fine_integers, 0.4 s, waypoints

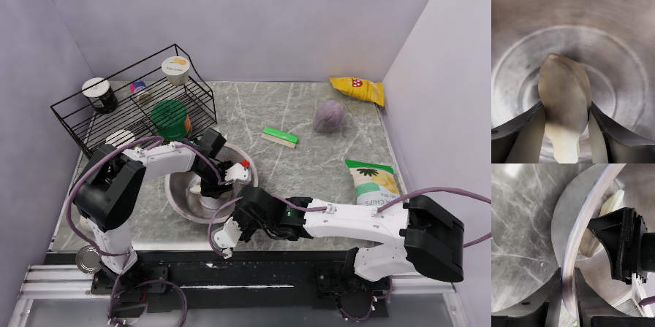R 169 12 101, 24 61 -76, 59 53 61, 15. L 272 73 24, -4 -45 -89, -100 2 3, 44. Camera -123 8 861, 51 -2 -86, -1 -100 2
16854,1169,10120,10559,27476,10893,1463,27229,7314,2375,19371,-19603,4293,4391

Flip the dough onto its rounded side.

16838,1188,10123,10557,27483,10899,684,28443,6225,8279,19668,-17146,7077,4170
